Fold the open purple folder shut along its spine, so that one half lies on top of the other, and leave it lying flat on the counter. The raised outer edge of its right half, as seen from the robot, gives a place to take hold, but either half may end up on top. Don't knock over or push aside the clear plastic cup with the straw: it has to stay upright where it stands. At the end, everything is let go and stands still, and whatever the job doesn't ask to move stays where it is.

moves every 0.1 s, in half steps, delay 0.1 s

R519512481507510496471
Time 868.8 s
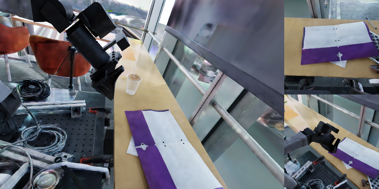C532 R493569350573568512518498402073

R540526462516522492471
R542532458518524491484
R547548457522528494505
R552552463525528492500
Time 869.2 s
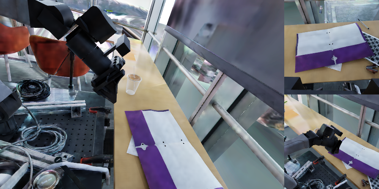C532 R497570343577563507507502400045

R550546471524522493500
R554552465525526492500
R557554463528530488500
R546548472524524490500
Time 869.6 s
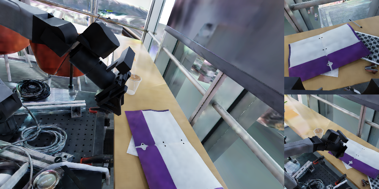C532 R504576337581559502494512401044

R547554466525528492500
R551554464528530488500
R542546472524524490500
R542556465527528490500
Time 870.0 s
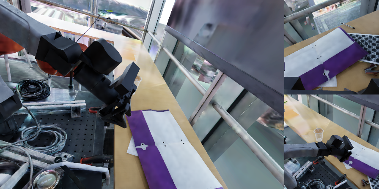C532 R511582331584554496481524405044

R545558463529532489500
R536548471523526491500
R536558466525530492500
R539560464528536488500
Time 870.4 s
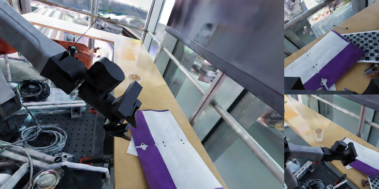C532 R517588327586550491470536411044

R546570453531544486500
R543582448534548486500
R540580447534548486500
R539572448533548482500
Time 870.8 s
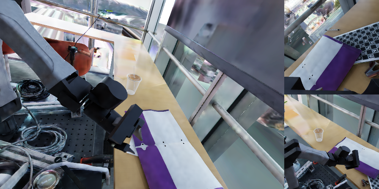C532 R524598322586547482457549424044

R538568451534550479500
R535568453534550479500
R521552466527538486500
R515548467523534488500
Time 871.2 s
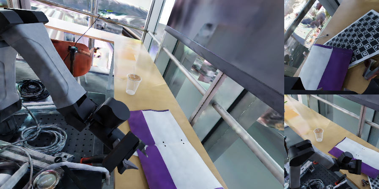C532 R530608316585544470447563443044

R512544469520534487500
R512552469522532489500
R504550476517526494500
R502542480516522495500
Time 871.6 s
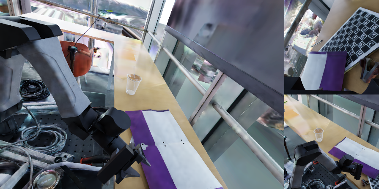C532 R534613313583543463444571457044

R503532482513520494500
R503534482511520495500
R502538485511518498500
R502538485511516498500
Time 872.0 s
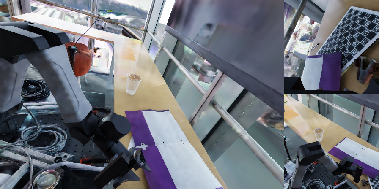C532 R535616311581542459443575466044

R503534486510516496500
R506530487509516495500
R505524490507514496500
R504520491506510499500
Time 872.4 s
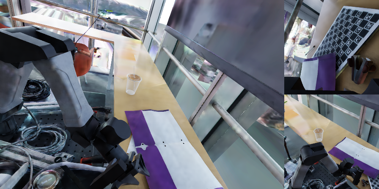C532 R535619310579543456442577472044

R502514492504508500500
R500514493
R497518495
R495520496
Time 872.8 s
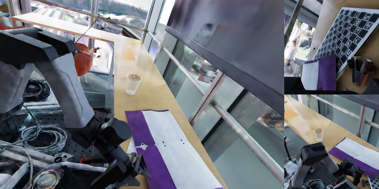C532 R536619309578542454443578475044

R495518496
R496514498
R499506498
hold
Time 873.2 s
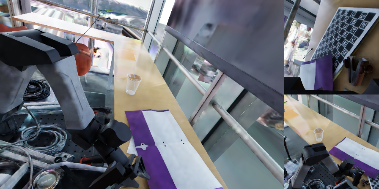C532 R535621309577543453442578476044

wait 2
R507504503
R512510504499498503500
R516512507
R519512507502498503500
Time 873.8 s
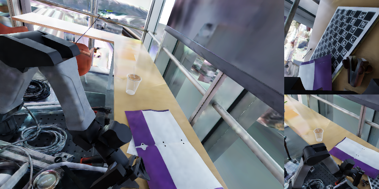C532 R536622308577544453442578477044

R517514513503498505500
R518516515504496507500
R511518514502496508500
R503520512502498508500
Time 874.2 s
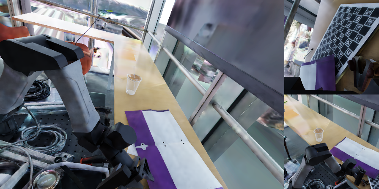C532 R540622309577543453442578477044

R501520513501498509500
R505518516501498509500
R511514514501498506500
R511516514502498508500
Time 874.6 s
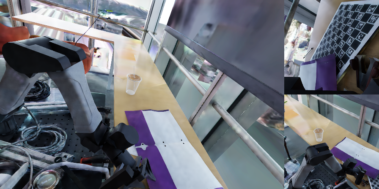C532 R542623309577543454442578477044

R507518512502498508500
R507518512501498509500
R508518514501498509500
R508518514501498509500
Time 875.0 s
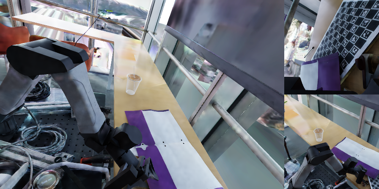C532 R545623310578543454442578477044

R508518514501498509500
R507520512501500509500
R502516511502500508500
R497514511502500508500
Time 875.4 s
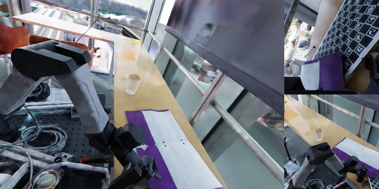C532 R547623311578543454442578476044

R495506510498498504500
R495498510491496501500
R495488515483494492500
R496478517476492484500
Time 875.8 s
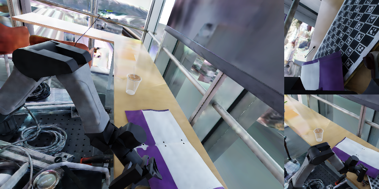C532 R548623311578542453443578476044

R494472520469486479500
R496464521464480475500
R497456523464472473500
R497450525464466473500
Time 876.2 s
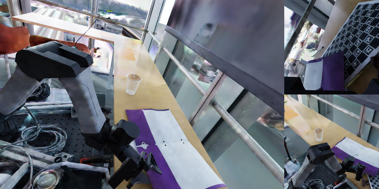C532 R547620313583529453452580463044

R496446531466456476500
R494446536470450481500
R492460526478462488500
R494474520484474493500
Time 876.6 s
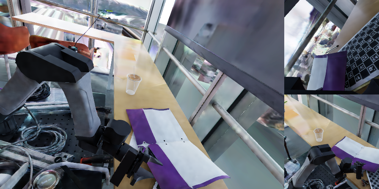C532 R547614316593514466468578446044

R494480520490482495500
R494484518493488497500
R495486515494490499500
R493490511496492500500
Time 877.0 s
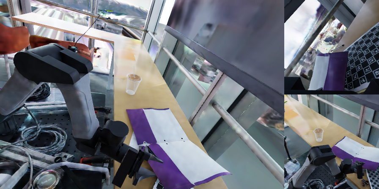C532 R547612317595511471474577441044

R494490509496494500500
R497486507
R499482503
R502484499
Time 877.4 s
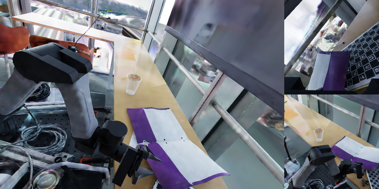C532 R546613319596511474475575439044

R501492497
hold
R500504500
R500504500
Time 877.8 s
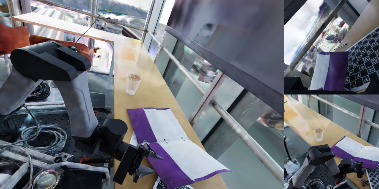C532 R547611319596510475476575439044

R499504498
R500504496
R501504497
R500504500
R500504500
R500504500
R499504498
R500504500
R500504500
R500504500
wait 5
R496488509494484499500
R495474519490470499500
R490458530486458499500
R486442539480450498500
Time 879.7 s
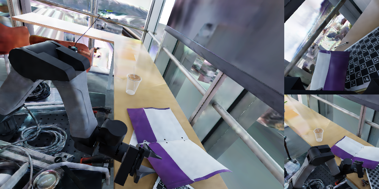C532 R546611319597511480479574436044

R482428558475452497500
R479426576468456498500
R473432594462468500500
R469444606459480502500
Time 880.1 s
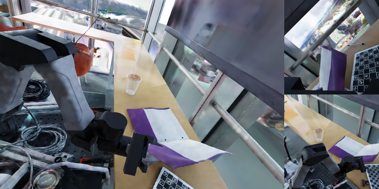C532 R544598324600507498494567426044

R466466610457488503500
R467484595456498506500
R474500561462506507500
R474506546458510512500
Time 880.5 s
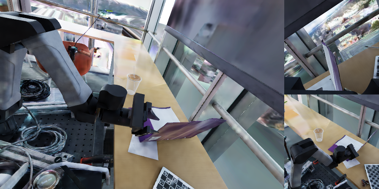C532 R540588344600505508505551414044

R474506546453510515500
R470508551446508519500
R470512554444504520500
R477518547443502518500
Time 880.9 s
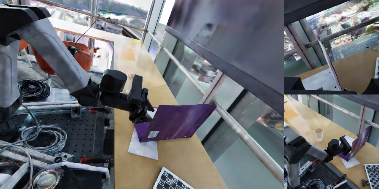C532 R536588355599512507503531405044

R484520538442500517500
R487522536444496511500
R488522538443490507500
R492524537445484503500
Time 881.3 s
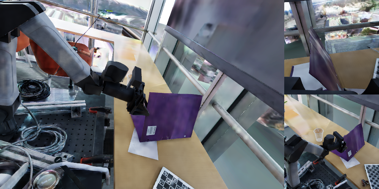C532 R532591364598521507506506400044

R497526537447480502500
R501532537448476499500
R504536537450472498500
R505536539451468497500
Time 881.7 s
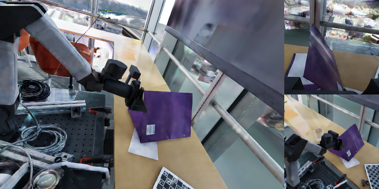C532 R530594370596524512517482403044

R505532542455464495500
R507528545458460493500
R506526548459458490500
R507526550460458492500
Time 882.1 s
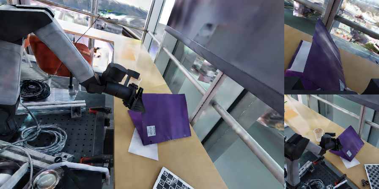C532 R529600374593529521532462413044

R504526549460456492500
R506526548460454492500
R508526547461454494500
R507528545462454495500
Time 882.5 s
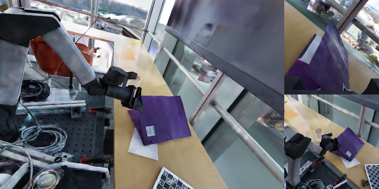C532 R529604379588533533547446430044

R504532545460454496500
R500538542460454499500
R497544542461454501500
R496546540459452502500
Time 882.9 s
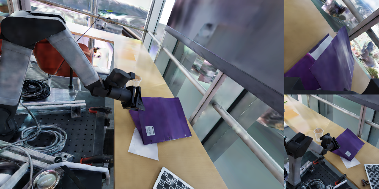C532 R530607383581539544558434451044

R495546538459452502500
R493546535461450501500
R492548533461450501500
R491550531461450501500
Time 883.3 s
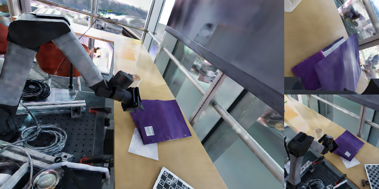C532 R530611387571548552565428478044

R492552529461452501500
R483542518472464501500
R475532508484476501500
R466524502492486502500
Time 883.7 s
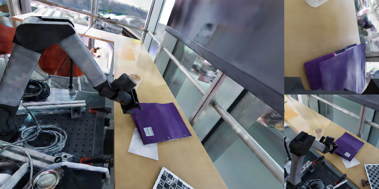C532 R529615390561556556567426502044

R458522497495490503500
R458508497498492501500
R462488500501494497500
R467470504503494493500
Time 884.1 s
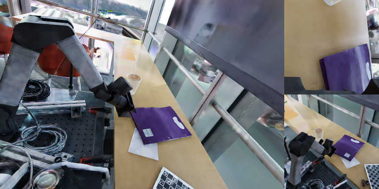C532 R523620388557561555570429507044

R467464504503494493500
R468448501503496493500
R468436498
R468408498
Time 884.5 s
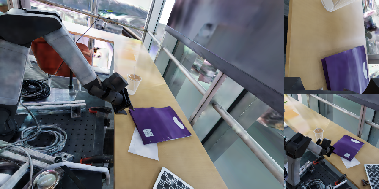C532 R518614387558559557568427507044

R468392498
R476426499
R487462501
R491498501497498507500
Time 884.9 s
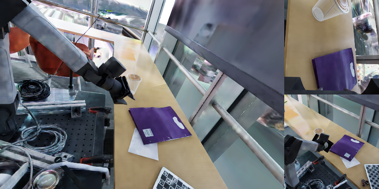C532 R515598387559556558565424506044

R488518500496498509500
R495512503497498507500
R499504506
R501502506
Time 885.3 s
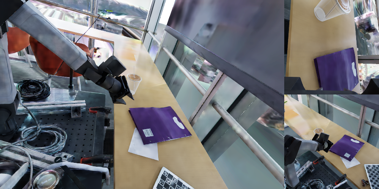C532 R514599386557559557568427507044

R504498507
R504498507
R503500505
R501504502
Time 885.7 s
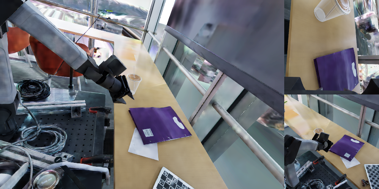C532 R514598386557559557568427507044

R501504502
hold
hold
hold
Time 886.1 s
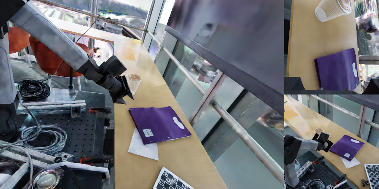C532 R514599387557559557568427508044

hold
hold
hold
hold
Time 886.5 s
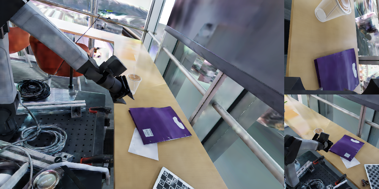C532 R514599387557559558568427508044

hold
hold
hold
hold
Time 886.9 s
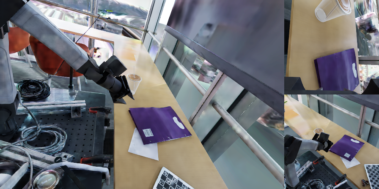C532 R514599387557559558568427508044

hold
hold
hold
hold
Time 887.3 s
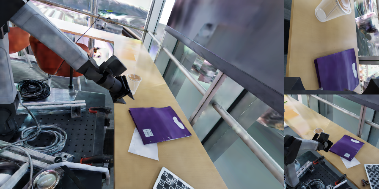C532 R514599387557559558568427508044

done
